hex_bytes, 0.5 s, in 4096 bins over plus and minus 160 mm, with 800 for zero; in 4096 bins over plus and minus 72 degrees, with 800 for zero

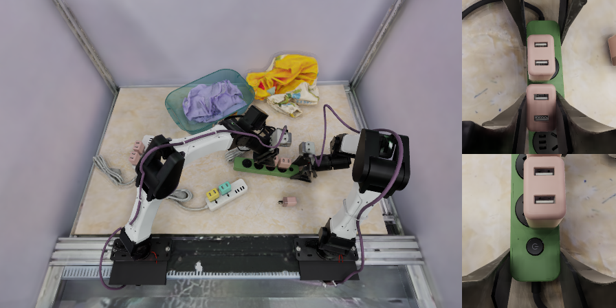R 211 832 391, -91 41 9, 9 0 100, 46. L 130 770 408, 78 61 -13, -12 -6 -99, 26. Camera 857, -3 87 49, 100 3 0

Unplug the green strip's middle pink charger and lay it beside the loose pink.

7F680280080E7FA7EEFB18AD81E77B7FC823812FFF
